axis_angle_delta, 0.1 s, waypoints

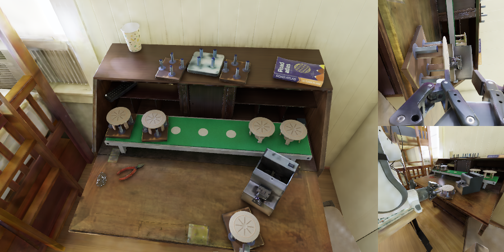R 169 -353 80, 96 -26 -8, 4 -16 99, 40. Camera -18 -202 947, 64 -1 -77, -6 -100 -4

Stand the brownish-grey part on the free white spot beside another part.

position: 0.1 1.0 -1.7; rotation: -0.75 0.65 -0.15 8.4; gripper: 4.0
